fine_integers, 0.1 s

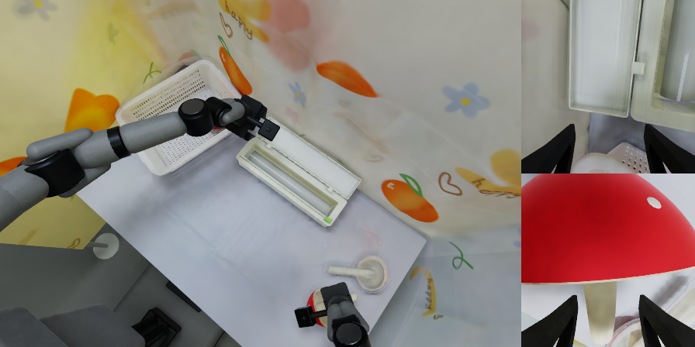R 387 -429 47, 16 -12 -98, 62 78 0, 47. L 644 21 146, 33 -26 -91, -94 -4 -33, 54. Camera 347 -201 897, 24 17 -96, 58 -82 0
38660,-42909,4735,9733,27850,-988,4676,64400,2106,14614,-21313,21420,-6566,5395

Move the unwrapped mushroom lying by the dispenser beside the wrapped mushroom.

38966,-43213,8276,9794,27767,-1087,4804,64393,2127,14585,-21315,21425,-6548,5534
